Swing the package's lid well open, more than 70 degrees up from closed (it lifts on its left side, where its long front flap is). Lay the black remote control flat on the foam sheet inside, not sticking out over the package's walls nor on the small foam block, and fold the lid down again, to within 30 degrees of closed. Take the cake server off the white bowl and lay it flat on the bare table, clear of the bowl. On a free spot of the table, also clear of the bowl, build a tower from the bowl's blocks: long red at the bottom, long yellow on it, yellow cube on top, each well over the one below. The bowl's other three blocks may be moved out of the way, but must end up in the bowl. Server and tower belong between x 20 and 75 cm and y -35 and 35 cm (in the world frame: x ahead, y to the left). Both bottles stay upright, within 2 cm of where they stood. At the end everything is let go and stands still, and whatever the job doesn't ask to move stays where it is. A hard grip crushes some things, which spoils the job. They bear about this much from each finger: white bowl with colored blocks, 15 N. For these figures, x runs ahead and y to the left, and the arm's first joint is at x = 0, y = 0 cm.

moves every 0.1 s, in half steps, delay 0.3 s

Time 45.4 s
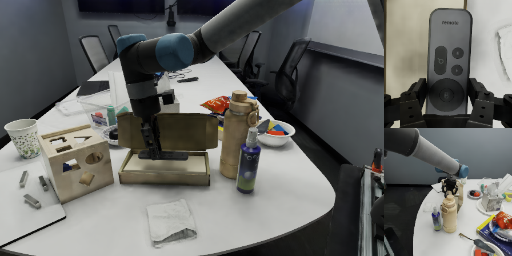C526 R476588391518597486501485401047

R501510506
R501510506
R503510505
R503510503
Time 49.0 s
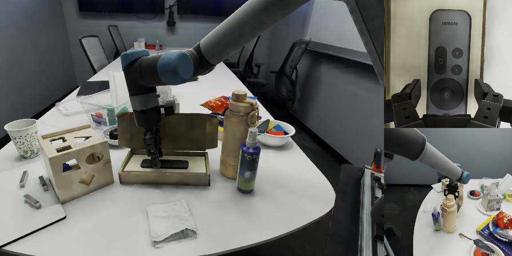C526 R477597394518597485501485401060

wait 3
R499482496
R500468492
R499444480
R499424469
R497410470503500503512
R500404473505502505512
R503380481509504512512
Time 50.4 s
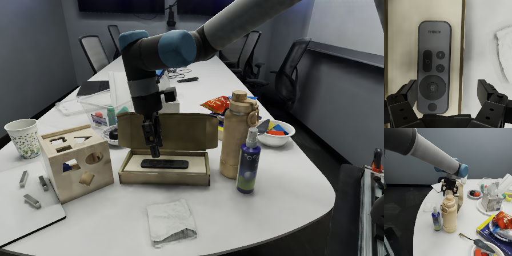C526 R477584390517598487501486401070

R514396513514506515500
R514418523512504514500
R514434532509504512500
R512450540508502508500
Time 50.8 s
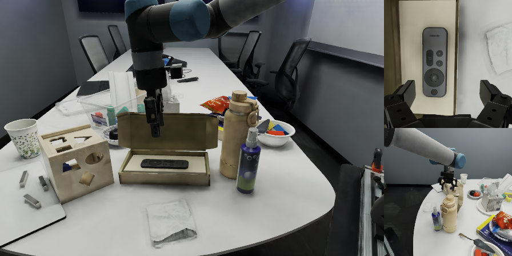C526 R479568390509599492499492400072

R511462545506502507500
R509472545505502505500
R507480546503502505500
R506484548503502505500
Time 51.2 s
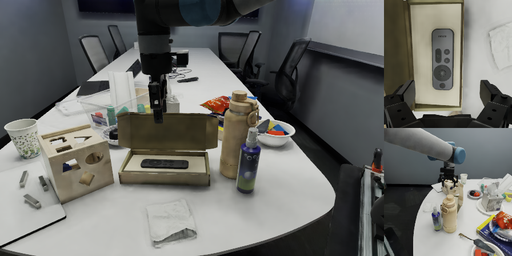C526 R480560394505600496498496400073

R504488550503500505500
R504490550
R503494547
R502496543
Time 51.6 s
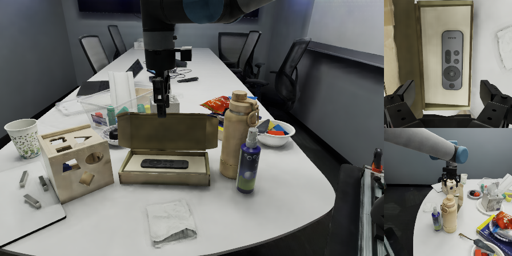C526 R482559398504600497497497400073

R501498539503500503500
R501498537
R500500535
R500500533
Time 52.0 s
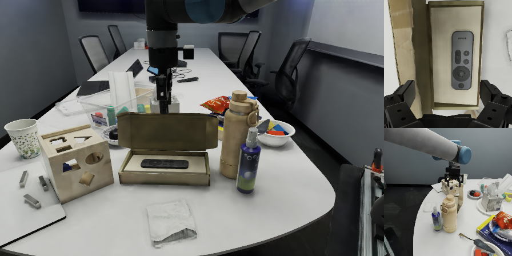C526 R482559404502600498497498400073

R499500531
R498498527
R500498525
R499498523502502501500
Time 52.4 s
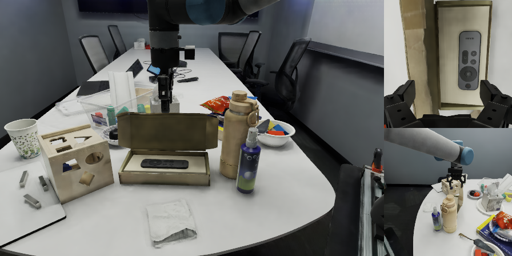C526 R483560408502600498497498400073

R499498521
R498498519
R498496519
R498496517
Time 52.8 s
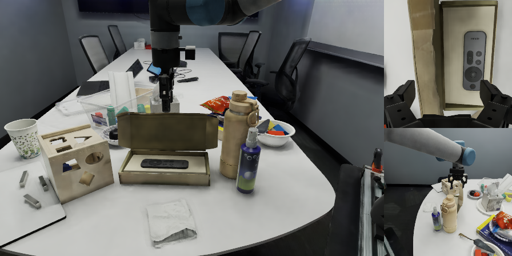C526 R483560410501600499497499400073

R498496517
R498496515
R499496515
R499496513
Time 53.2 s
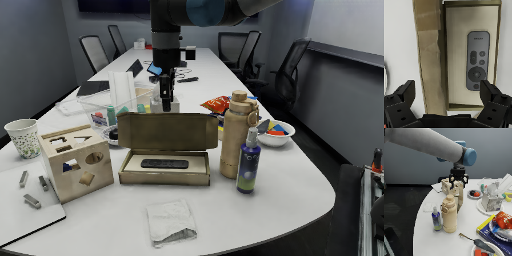C526 R483560412501600499496499400073

R499496513
R499496513
R497496513
R497496513
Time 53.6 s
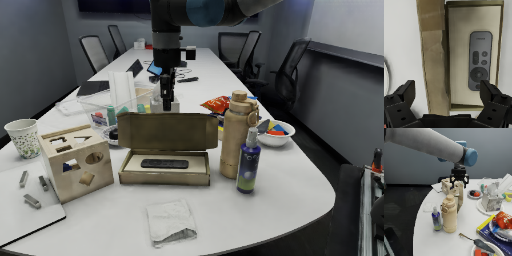C526 R484560413501600499496499400073

R497496513
R499496513
R499496513
R499496511
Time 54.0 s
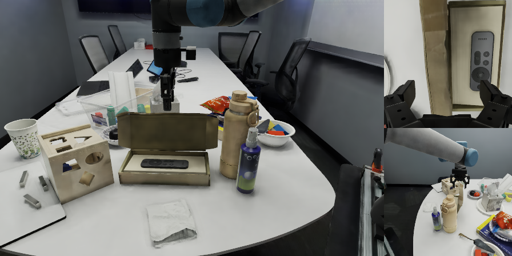C526 R484561414501600499496499400073

R498496509
R498496507
R497496505
R497496505
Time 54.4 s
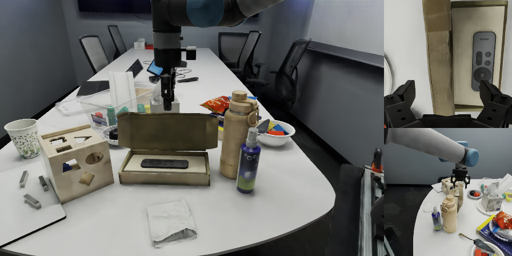C526 R484561415501600499496499400073

R497496503
hold
hold
hold
hold
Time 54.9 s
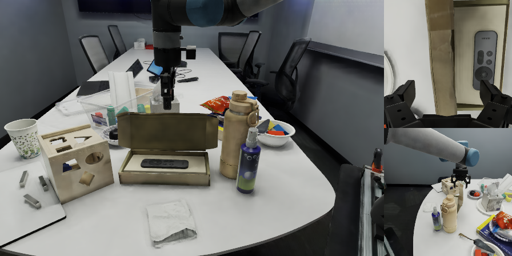C526 R483560416501600499496500400073

hold
R501514498
R501526498
R501538498
R503546495
R503550495
R503552495
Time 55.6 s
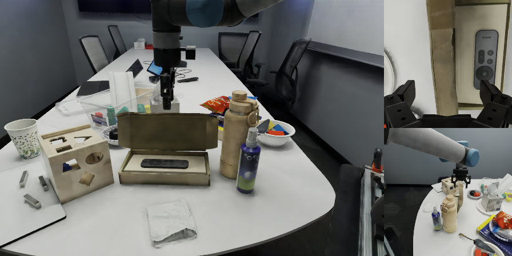C526 R483561416501600500496500400073

R503554495
R503546495
R502544491
R503544487
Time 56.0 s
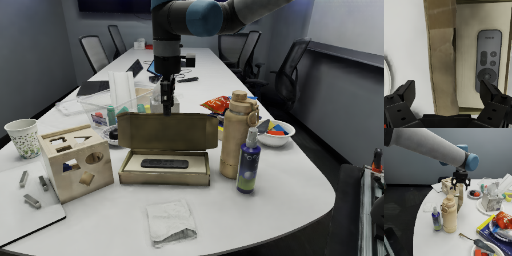C526 R483567416501600500496500400073

R501538479
R501532471
R501522461
R501514454
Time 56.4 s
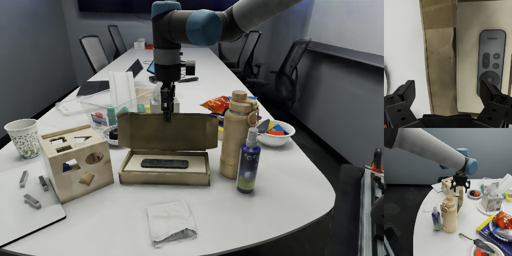C526 R483572415501600500496500400073

R500508451
R499502447
R499498447
R499498447
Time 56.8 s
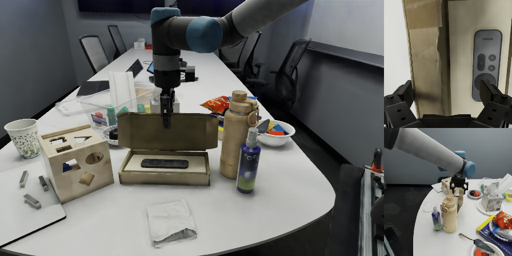C526 R483574411501600499496500400073

R501500446
R501500446
R501502444
R499502447
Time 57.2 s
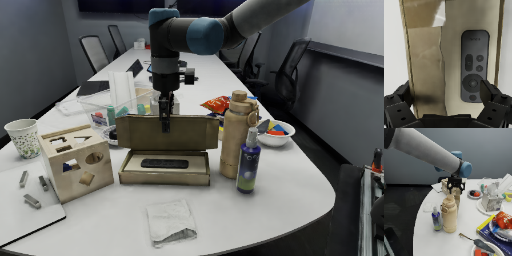C526 R483575405501600499496499400073

R500504449
R500508449
R500510449
R500514449
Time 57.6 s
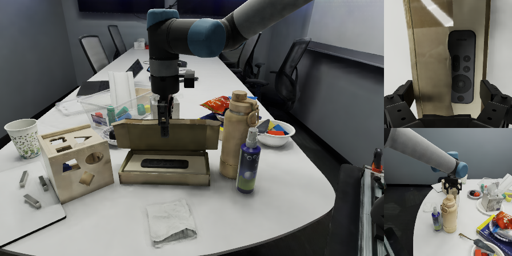C526 R483575400501600499496499400073

R500510457
R500514459
R501518461
R500522459
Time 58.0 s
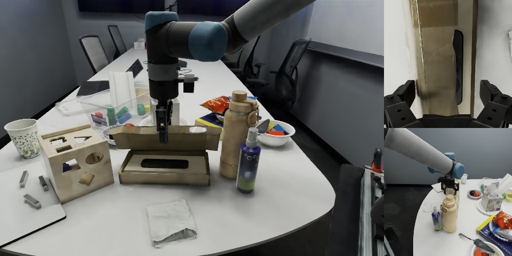C526 R483577395501600499496499400073

R502524456
R501522463
R502526465
R502530467
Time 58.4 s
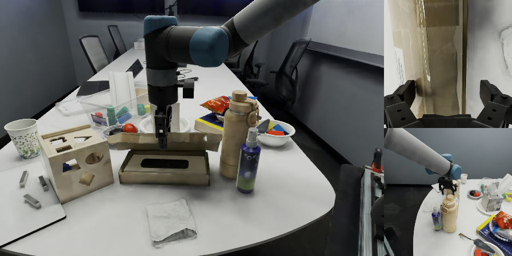C526 R482579390501600500496500400073

R502536465
R502540465
R503536468
R503538472
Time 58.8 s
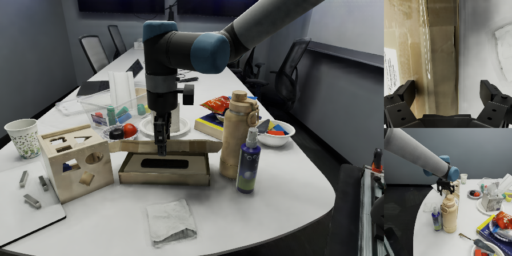C526 R482582386501600500496500400073

R502540475
R502544475
R502548475
R502548475
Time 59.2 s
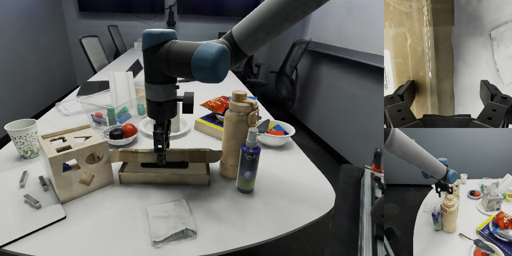C526 R482586384501600500496500400073

R502544477
R504534483
R503524487
R504470493
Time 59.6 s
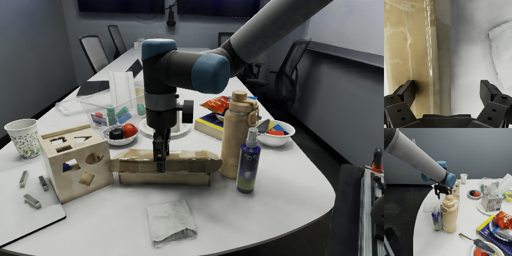C526 R482591381501600500496500400073

R504418499
R504418499
R502430501
R500454502
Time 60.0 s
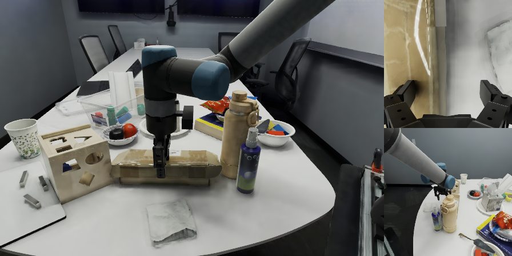C526 R482592380501600500496500400073

R500474500
R500484500
R500490500
R500492500
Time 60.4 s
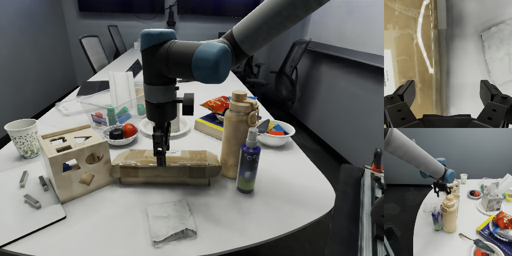C526 R482584380501600499496500400073

R500496500
hold
hold
hold
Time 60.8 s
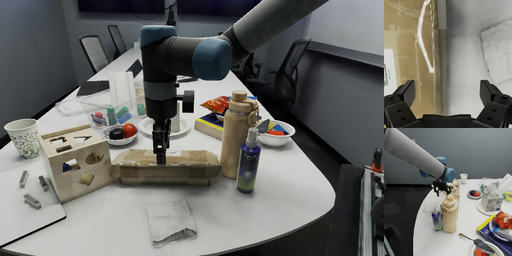C526 R482583380501600499496500400073

hold
R501498512500496502500
R501494522500490502500
R502492534500486502500
R502488541502484500500
R501486545502484500500
R501486547500482500500
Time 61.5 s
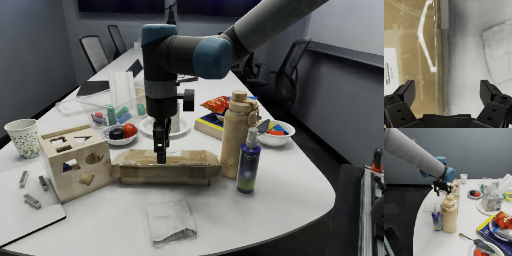C526 R482583381501600500498500400073

R501486547500482500500
R503492536500486500500
R503494536500486498500
R505494538500486498500
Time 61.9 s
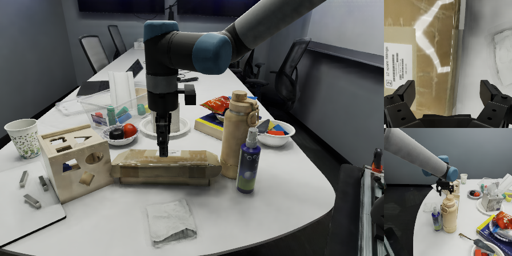C526 R482581386500600500505500400073

R506494540500484498500
R507494544500482498500
R507494546500482498500
R507496537500486498500
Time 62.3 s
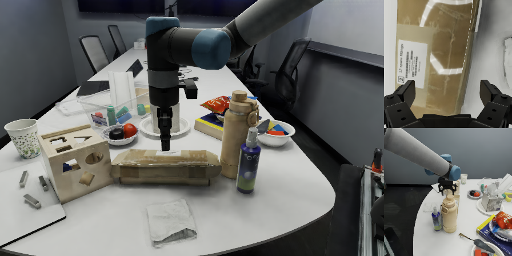C526 R483579392500600500512500401073

R510498539500486498500
R512500538500486498500
R514500542500484498500
R517500543500484498500
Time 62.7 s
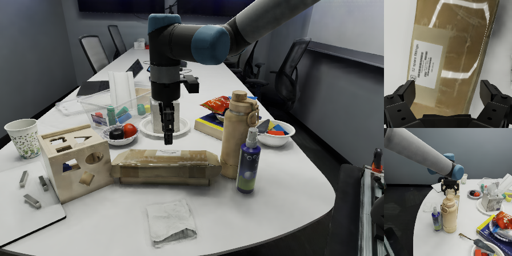C526 R483577397500600500519500402073

R519500545500484498500
R521502544500484498500
R525502543500484498500
R527504541500484498500
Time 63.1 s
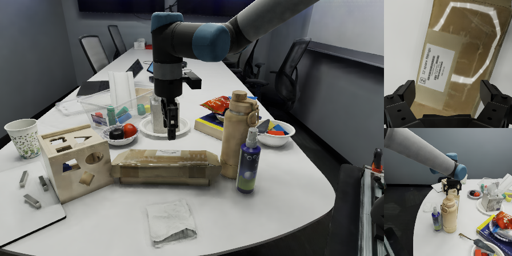C526 R485577402500600501525500403073

R527504541500486498500
R529504540500486500500
R524504531500488500500
R524504531500488500500
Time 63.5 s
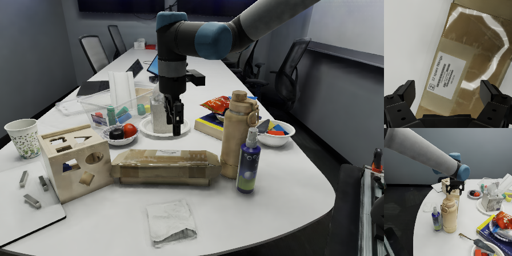C526 R488576407500600501532500405073

R526504531500488500500
R529504532500488498500
R531504535500488498500
R531504535500486498500
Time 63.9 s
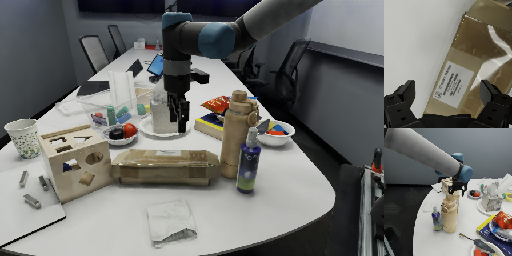C526 R490576411500600501536501407073

R534504537500486498500
R536504536500486500500
R532504531500488500500
R532504531500488500500
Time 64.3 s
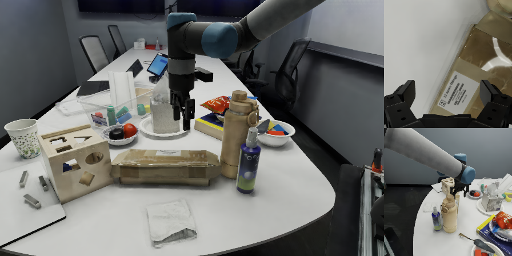C526 R494577416500600501542500409073

R530504532500488500500
R531504534500486498500
R531504535500486498500
R533504535500486498500
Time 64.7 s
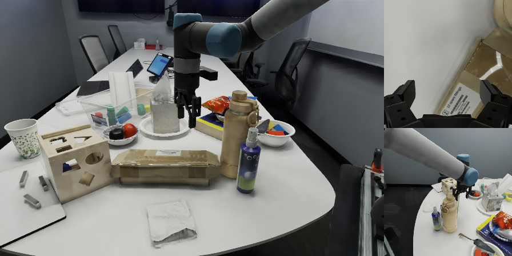C526 R498577420500600501546501411073

R534504537500486498500
R534504537498486500500
R530504532498488500500
R530504532498488500500
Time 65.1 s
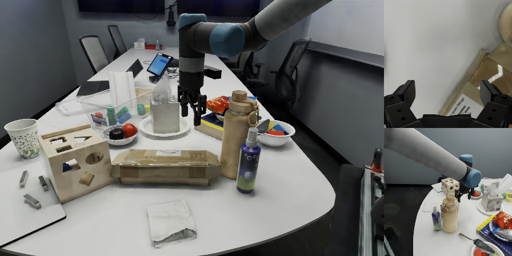C526 R501577425501600501551501414073

R532506531500488498500
R532506531500486498500
R535506533500486498500
R537506532500486498500
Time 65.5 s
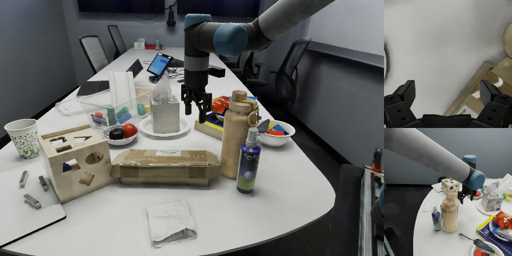C526 R505577429500600501556500417073

R537506534500486500500
R529506526500488500500
R530506523500488500500
R532506521500488500500
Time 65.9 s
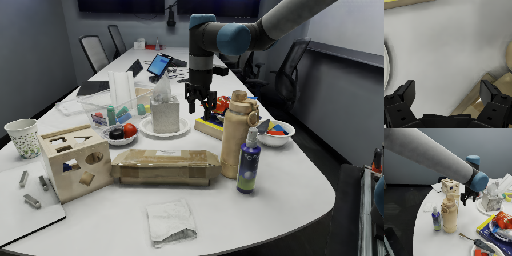C526 R508577433501600501560500420073

R536506522500486498500
R541506523500484498500
R538506521500486498500
R542506519500486500500
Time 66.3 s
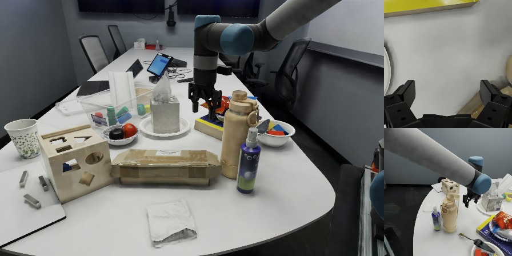C526 R512577436500600501565500424073

R543508516500486500500
R545508516500488500500
R547508513500488500500
R540506511500490500500
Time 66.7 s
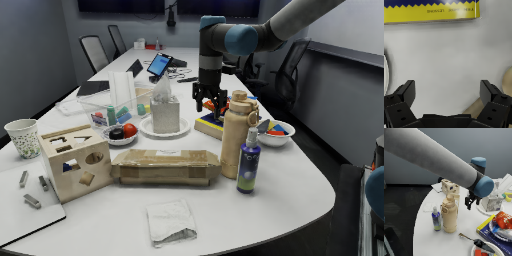C526 R517578439501600501569500428073

R541506506500492500500
R542508504500494500500
R546508501
R548508501500496498500
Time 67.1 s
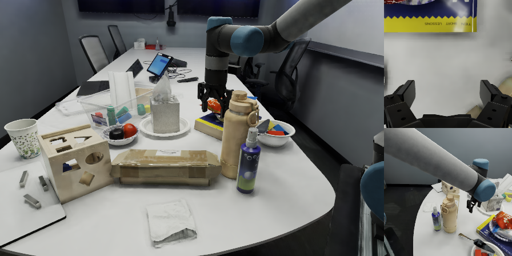C526 R522578441501600501573500431073

R543508500
R544508495498496499500
R546510493
R547510490500496500500
